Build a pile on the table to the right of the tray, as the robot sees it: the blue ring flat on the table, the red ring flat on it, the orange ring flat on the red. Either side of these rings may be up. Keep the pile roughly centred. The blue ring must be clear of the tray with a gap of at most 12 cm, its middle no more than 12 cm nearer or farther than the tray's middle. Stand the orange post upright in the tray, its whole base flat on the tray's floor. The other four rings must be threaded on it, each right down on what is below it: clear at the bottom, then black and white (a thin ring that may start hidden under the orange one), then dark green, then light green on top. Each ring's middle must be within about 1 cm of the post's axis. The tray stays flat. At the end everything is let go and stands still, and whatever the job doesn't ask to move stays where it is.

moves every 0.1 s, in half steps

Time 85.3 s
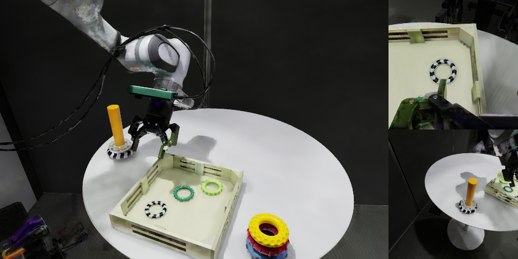C529 R465605397471576441410501544088e412490365

R524550434502560501500
R523550436502560501500
R512536455504542501500
R508534460504540501500
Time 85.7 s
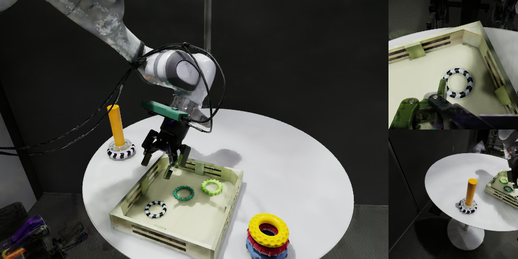C529 R470612388458576451425501566088e419493363

R503530467504536501500
R500530470502536501500
R498522476502528501500
R496524482502526501500
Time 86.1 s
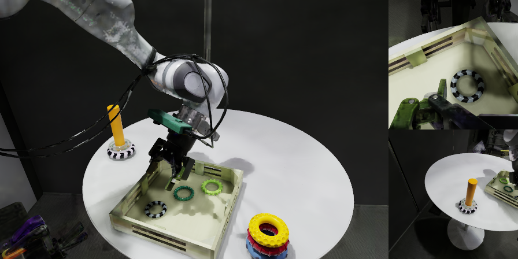C529 R472616384451576457435501576088e423494362

R492522487502524501500
R490522488504522501500
R490522488504520501500
R490520488504520501500
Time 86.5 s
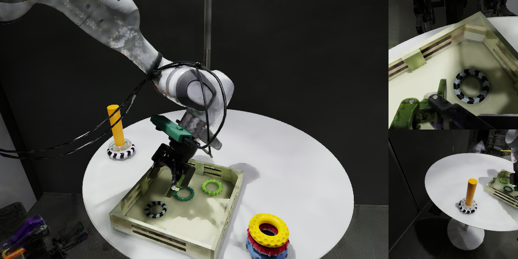C529 R473620382448576462442501581088e425495362

R491518490502520501500
R491516490502518501500
R490514492502516501500
R489510494504512501500
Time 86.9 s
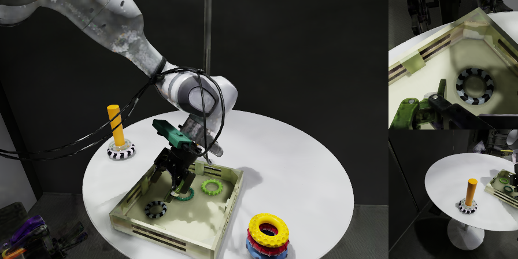C529 R473622381445576465447501585088e426496361

R489504496504510501500
R491500497504508501500
R490498498502506501500
R490498498502506501500
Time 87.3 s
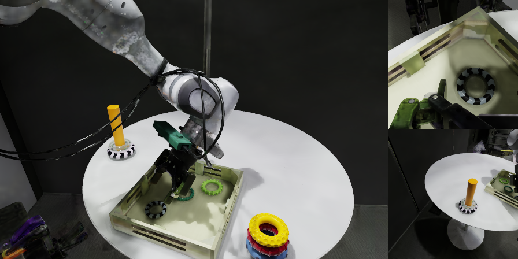C529 R473623381445576466448501586088e426496361

R490498498502506501500
R490498498
R492498497
R494496498
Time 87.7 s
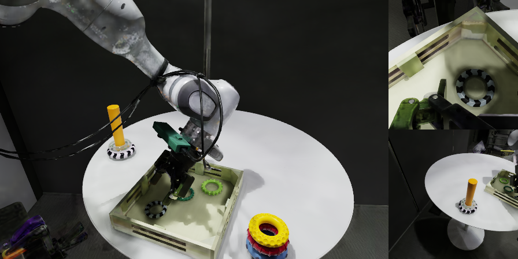C529 R472623380444576468450500587088e426496361

R496494501
R495494502
R497494503
R497496501
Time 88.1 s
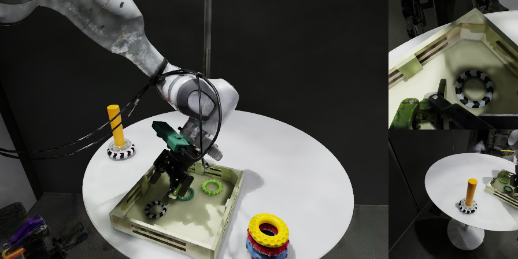C529 R472623381444576468450500587088e426496361

hold
hold
hold
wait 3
R499520497
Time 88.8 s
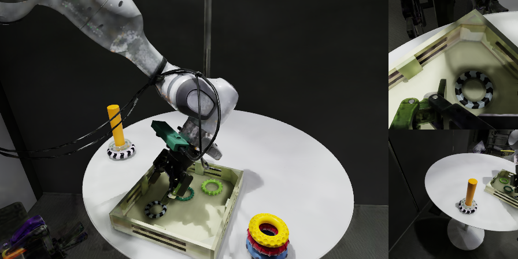C529 R472622381444576468450500587088e426495361

R496536494
R492546493
R491550495
R492548497
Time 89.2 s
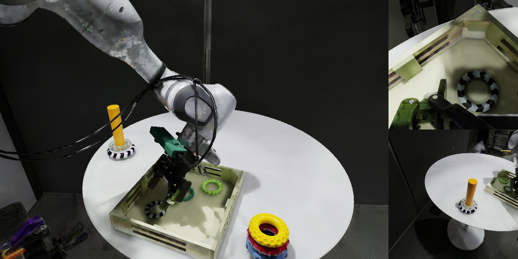C529 R471627379444577468451501587088e426496362

R494544500
R497538501
R497534503
R497530503
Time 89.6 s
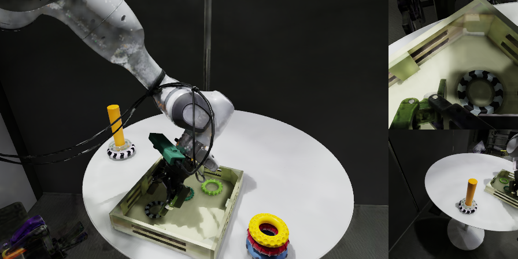C529 R470631379445577468451501587088e426498363

R499526504
R499522502
R499522502
R499520502
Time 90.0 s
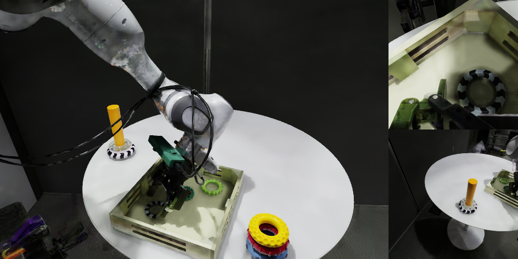C529 R469632378445577467451502587088e427499363

R499518504
R501516504
R501514504
R501512503
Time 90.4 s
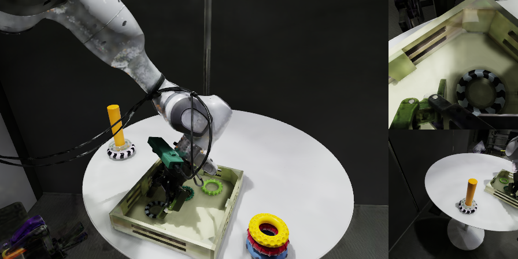C529 R469634379444576467451501587088e427500363

R504510501
R506506502503498503460
R508502503501500503460
R507498505502500501460
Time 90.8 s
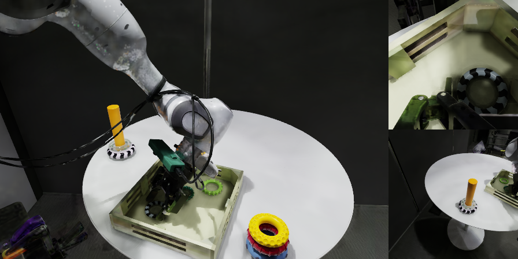C529 R469635379444576468450500587070e428501363

R503496503500500500460
R500498500500500500460
R494500498499500502460
R494500498499500502460
